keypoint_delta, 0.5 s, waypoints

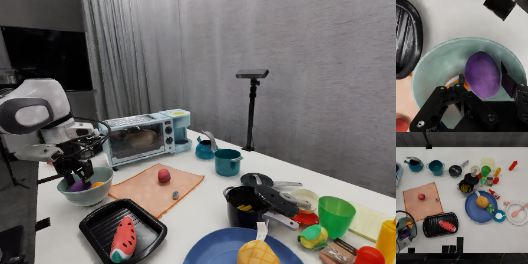R -415 339 573, 3 100 8, -95 0 31, 66. Camera 408, -1 29 96, 100 5 0

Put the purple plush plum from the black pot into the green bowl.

R499492498495501503504500500
